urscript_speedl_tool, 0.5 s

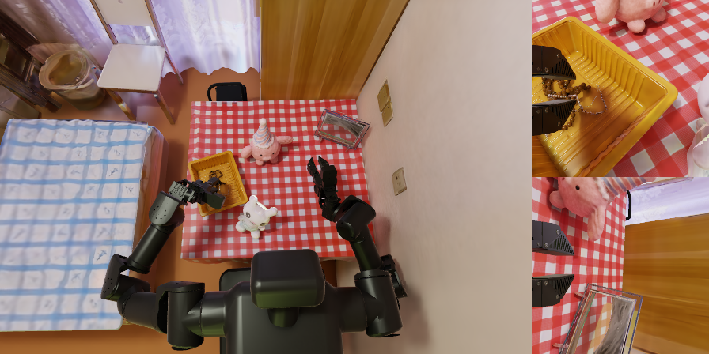R 205 1062 457, -11 49 87, 99 0 13, 25. L -211 1146 379, 24 86 46, -38 52 -77, 27. Camera 1221, 0 94 34, 100 0 0

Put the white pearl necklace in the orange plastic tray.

speedl(in_tool([0.000, 0.000, 0.000, 0.00, 0.00, 0.00]), a=5) # right
rq_move(189) # right
speedl(in_tool([0.000, -0.065, -0.172, 0.00, 0.00, 0.00]), a=5) # left
rq_move(189) # left
